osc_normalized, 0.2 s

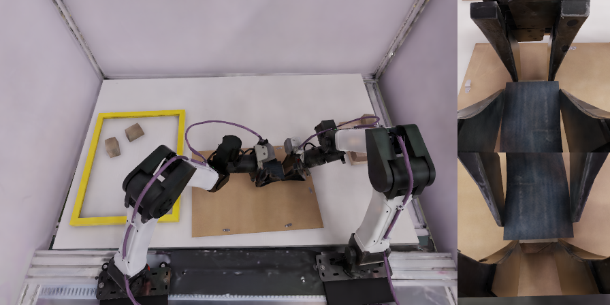R 304 -160 21, -2 89 -46, 100 2 0, 38. L 304 -131 53, 4 -98 -21, -100 -3 -3, 65. Camera -98 30 856, 51 -1 -86, -7 -100 -3

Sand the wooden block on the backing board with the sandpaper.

[-0.001, 0.000, 0.000, -0.001, -0.001, 0.000, 1.00, -0.006, 0.110, -0.022, -0.005, 0.009, -0.003, 0.45]
